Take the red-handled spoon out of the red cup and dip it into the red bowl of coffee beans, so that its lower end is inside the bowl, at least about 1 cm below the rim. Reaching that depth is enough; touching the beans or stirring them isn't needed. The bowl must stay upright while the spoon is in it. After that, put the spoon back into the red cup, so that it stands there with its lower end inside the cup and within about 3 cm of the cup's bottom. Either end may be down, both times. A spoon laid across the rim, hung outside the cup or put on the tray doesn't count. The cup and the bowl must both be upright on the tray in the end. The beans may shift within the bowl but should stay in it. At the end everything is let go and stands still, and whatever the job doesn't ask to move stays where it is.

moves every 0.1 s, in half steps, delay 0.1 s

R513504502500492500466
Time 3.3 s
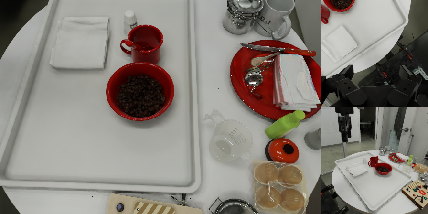C564 R417551325497600499440498420085

R525508507500482500466
R563522516500460500466
R595534524500442500467
R637552535501416499481
R668566545501396499500
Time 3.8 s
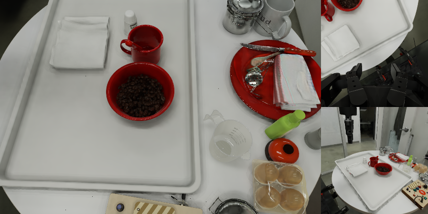C564 R424553326498600499452498412053

R689578550503378500500
R700588553503366500500
R704600555503356500500
R706608556503352500500
R700620556501354499500
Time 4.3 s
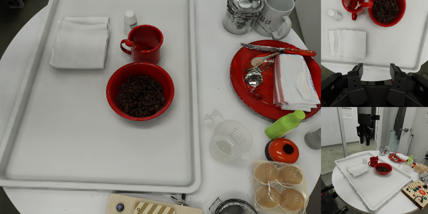C564 R452564333499600499513499401050

R693630554501358499500
R672632549501372499500
R651634544501384499500
R615612534501408501500
R582592525501428501500
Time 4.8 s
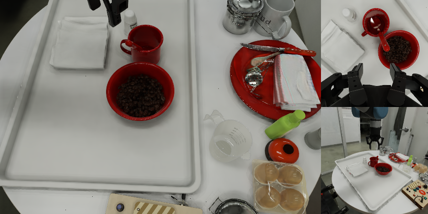C564 R479583340500600499574499433050

R550564516501452501500
R529540511500470500500
R514522506500484500500
R507512505500492500500
R501508504
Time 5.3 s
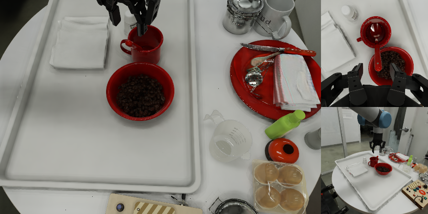C564 R488592342500600500588500453050

R500506503
R500504503
hold
hold
hold
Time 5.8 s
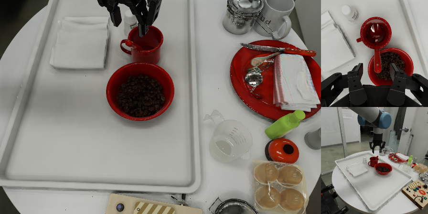C564 R488592343500600500589500454050

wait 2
R500508497500500500492
R502518496500498500492
R503544494500494500492
R503568494500492500490
R502584493500492500500
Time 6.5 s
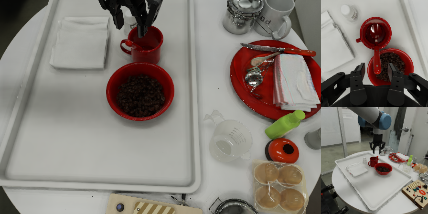C564 R488594343500600500589500455043

R500592494501492501500
R499582496
R497568494
R496544496500498500460
R496524496500500500460
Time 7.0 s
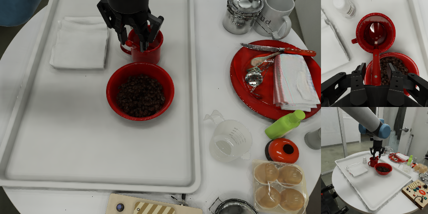C564 R489606343500600500591500459040

R496512496500500500460
R496506496
R496504496500500500475
R496504496500500500485
R496504496500500500485
